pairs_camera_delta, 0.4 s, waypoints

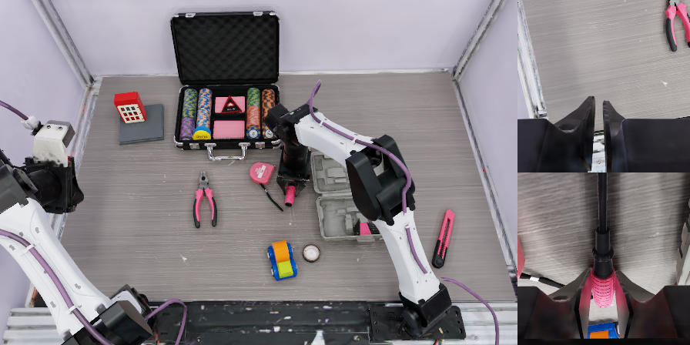R 86 47 1074, 3 52 86, 98 15 -12, 21. L -354 39 790, 13 -20 97, 99 12 -10, 10. Camera 971, -2 -49 -87

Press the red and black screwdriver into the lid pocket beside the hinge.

R: position x=+14 y=-37 z=-61 rotation rx=+0.5 ry=+4.8 rz=+7.4 grip=-12 | L: position x=+0 y=+0 z=+0 rotation rx=+0.0 ry=+0.0 rz=+0.1 grip=-1
